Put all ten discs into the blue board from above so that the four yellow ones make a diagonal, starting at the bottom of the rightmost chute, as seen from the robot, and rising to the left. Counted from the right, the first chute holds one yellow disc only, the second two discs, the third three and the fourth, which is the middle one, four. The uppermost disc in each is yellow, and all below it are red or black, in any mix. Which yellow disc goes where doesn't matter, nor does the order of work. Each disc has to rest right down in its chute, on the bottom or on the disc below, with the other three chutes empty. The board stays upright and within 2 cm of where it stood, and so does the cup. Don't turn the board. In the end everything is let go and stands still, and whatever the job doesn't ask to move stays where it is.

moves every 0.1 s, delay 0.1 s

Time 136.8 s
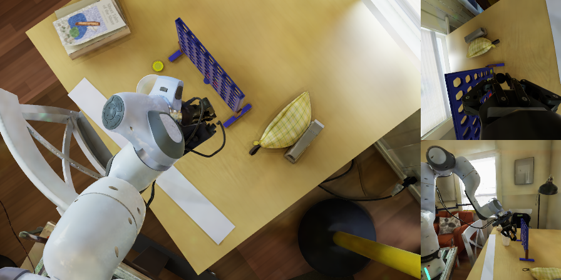C583 R495781295553584512425553460031e442650201

R495467526519520509490
R496467527519520508490
R496467527520520508490
R497467527520520508490
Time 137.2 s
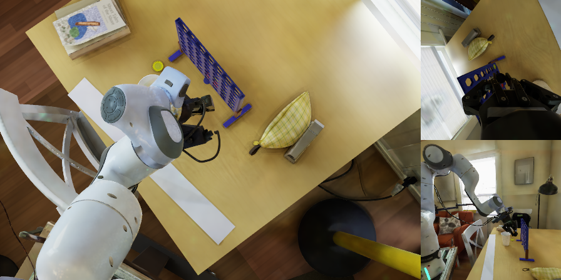C583 R494774299550585515415552487031e441648198

R496468527520520508490
R496467528519520508490
R496468528519520508490
R496468529519520508490
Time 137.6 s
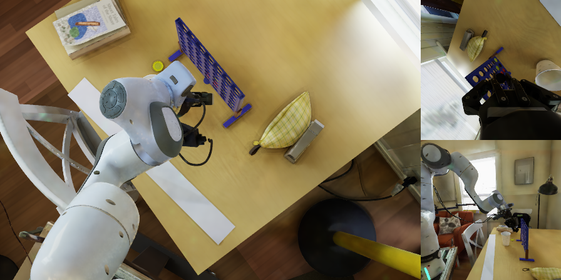C583 R493767304548586519412545515031e440648196

R497469530519520508490
R497469530519520508490
R497469531519520508490
R498470532519520508490
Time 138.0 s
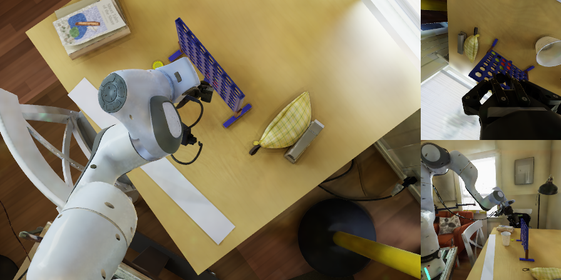C583 R493761310546586523415534541031e440647196

R498471533519520508490
R499473534519520507490
R501477533518518507490
R502482531516515506490
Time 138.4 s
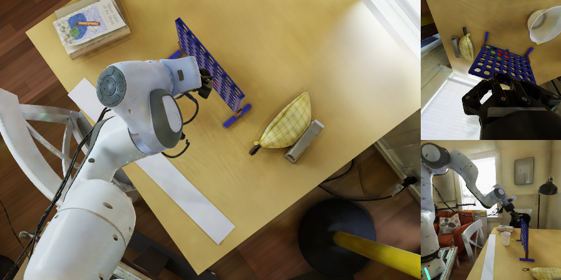C583 R493755316546584528425519564031e440647196

R503487529513512505490
R503491525509508503490
R505494524508506502490
R506496523507505502490
